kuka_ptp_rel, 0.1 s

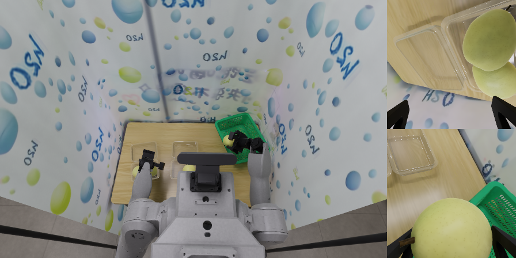R joints 1 -12 -5 122 38 -26 85, 502 -164 219, 45 61 -65, 89 -36 28, 79. L joints -20 18 6 -135 -88 -4 88, 386 338 155, 45 24 -86, -89 22 -40, 86. Camera -115 30 1343, 53 2 -85, 3 -100 -1

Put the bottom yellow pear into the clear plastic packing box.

R: PTP_REL {A1 0.02, A2 -0.18, A3 0.81, A4 0.39, A5 0.39, A6 -0.56, A7 -0.23}
R: GRIP(73.0)
L: PTP_REL {A1 0.16, A2 -0.30, A3 0.48, A4 0.12, A5 0.54, A6 0.37, A7 -0.12}
L: GRIP(86.7)
